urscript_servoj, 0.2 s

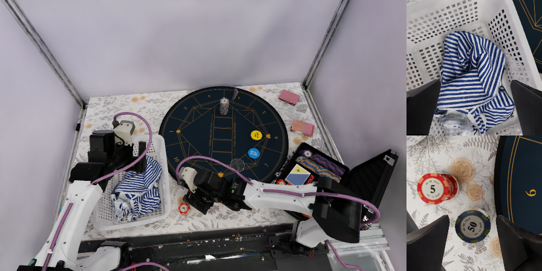R joints 62 89 51 -10 1 1, 181 30 75, 33 58 -74, 87 -49 0, 59. L joints -9 67 58 -37 7 4, 306 245 185, 67 -22 -71, -28 -96 3, 88. Camera -101 15 930, 54 -3 -84, -9 -100 -2
servoj([1.0759, 1.5488, 0.8852, -0.1812, 0.0106, 0.0220]) # right
rq_move(83) # right
servoj([-0.1527, 1.1694, 1.0144, -0.6508, 0.1253, 0.0753]) # left
rq_move(0) # left

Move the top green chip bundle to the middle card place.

rq_move(180) # right
